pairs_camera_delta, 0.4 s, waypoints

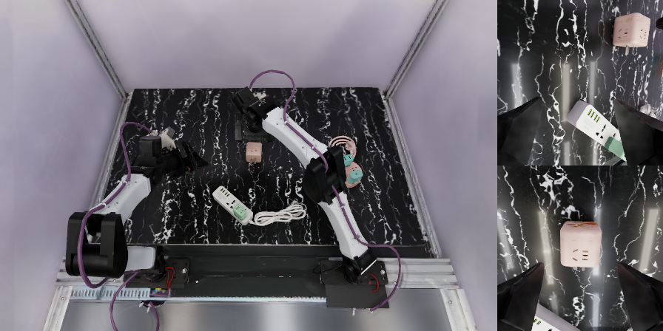R 21 -95 1023, 0 3 100, 100 0 0, 82. L -181 3 983, 49 -23 84, 78 -32 -54, 82. Camera 955, -2 -50 -87

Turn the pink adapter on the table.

R: position x=-1 y=+4 z=+19 rotation rx=+0.9 ry=+2.5 rz=+0.6 grip=+1 | L: rotation rx=+0.1 ry=+0.0 rz=+0.0 grip=+1
